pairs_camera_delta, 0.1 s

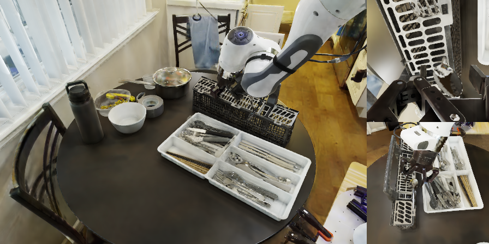R 159 -124 1029, -1 36 93, -74 63 -25, 60. Camera 742, -1 -76 -64

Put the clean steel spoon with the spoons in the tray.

position x=-3 y=-2 z=+2 rotation rx=+0.3 ry=+0.1 rz=+0.0 grip=-1
